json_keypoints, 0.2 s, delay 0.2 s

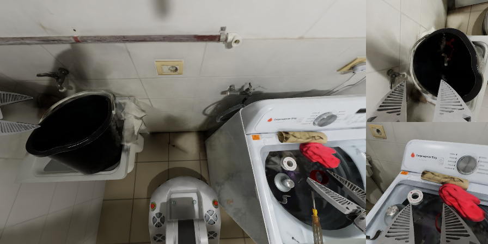R 492 -483 67, 73 20 -65, 28 -96 2, 71. L 711 487 203, 46 11 -88, -88 -11 -47, 78. Camera 532 23 560, 36 -2 -93, -3 -100 1
{"right": {"points": [404.3, -507.4, 145.1, 479.3, -439.7, 66.1, 504.9, -526.6, 67.9]}, "left": {"points": [656.0, 474.0, 309.2, 667.7, 481.9, 180.4, 753.7, 492.2, 226.1]}}

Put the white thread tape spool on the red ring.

{"right": {"points": [416.6, -480.7, 151.1, 488.6, -410.0, 71.5, 516.4, -497.9, 72.0]}, "left": {"points": [655.9, 474.1, 309.2, 666.9, 481.9, 179.9, 754.5, 492.3, 226.5]}}
